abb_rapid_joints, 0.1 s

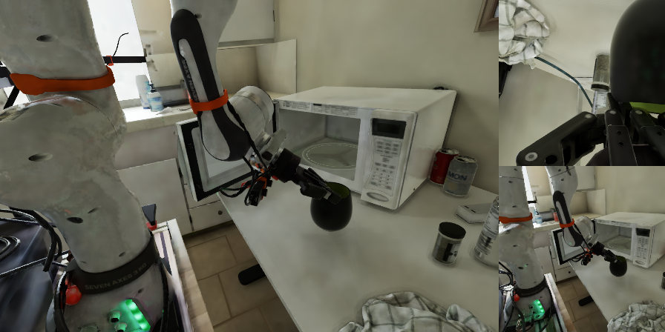R joints -11 4 26 -156 -107 127 147, 455 -30 151, 59 -61 -54, 65 75 -14, 6. Camera 92 -384 468, 36 84 -42, 90 -43 -9
MoveAbsJ [-11.2,4.5,25.9,-156.1,-106.8,127.1,146.9], vmax, fine, tool0;
g_MoveTo 6.3;

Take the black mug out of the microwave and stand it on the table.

MoveAbsJ [-14.2,3.3,22.8,-157.5,-106.2,125.6,148.4], vmax, fine, tool0;
g_MoveTo 0.2;
